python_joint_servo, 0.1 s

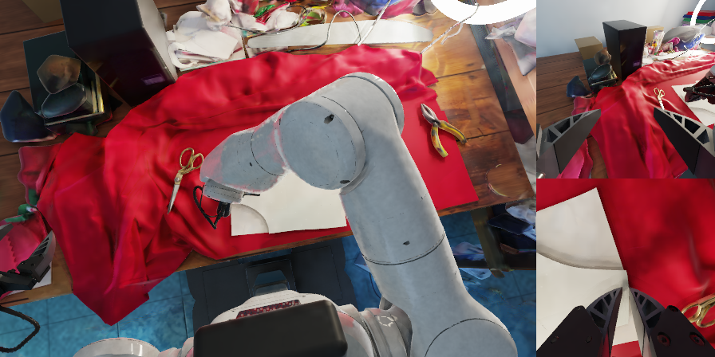R joints -156 106 122 -99 46 10 22, 326 49 26, 10 6 -99, 42 90 10, 11. L joints 131 -63 -167 -128 -16 49 -81, 256 421 276, 76 -29 -58, -36 -93 -1, 90. Camera 145 -14 869, 21 -4 -98, -19 -98 0
right.servo_j([-2.731, 1.843, 2.122, -1.724, 0.799, 0.178, 0.392])
right.gripper.move(0.011)
left.servo_j([2.279, -1.107, -2.915, -2.233, -0.282, 0.854, -1.409])
left.gripper.move(0.090)

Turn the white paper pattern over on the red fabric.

right.servo_j([-2.730, 1.843, 2.125, -1.730, 0.800, 0.183, 0.389])
right.gripper.move(0.024)
